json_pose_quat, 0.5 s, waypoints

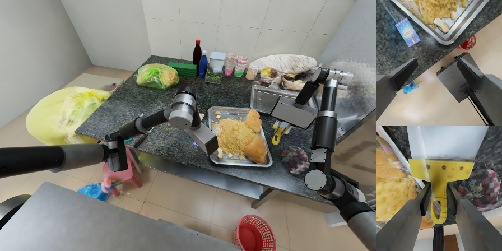R 703 -271 85, -5 2 -100, -31 -95 0, 22. L 478 61 141, 18 -17 -97, -60 -80 3, 61. Base. Head 16 50. Camera 141 20 658, 63 19 -75, 28 -96 0
{"right": {"position": [0.703, -0.271, 0.085], "rotation": [0.005, -0.987, 0.155, 0.028], "gripper": 0.022}, "left": {"position": [0.478, 0.061, 0.141], "rotation": [0.052, 0.941, -0.315, 0.111], "gripper": 0.061}, "base": [0.000, 0.000, 0.000], "head": [0.278, 0.870]}

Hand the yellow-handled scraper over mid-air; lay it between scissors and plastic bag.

{"right": {"position": [0.631, -0.109, 0.114], "rotation": [0.017, -0.950, 0.312, 0.014], "gripper": 0.000}, "left": {"rotation": [0.052, 0.941, -0.315, 0.112], "gripper": 0.060}, "base": [0.000, 0.000, 0.002]}
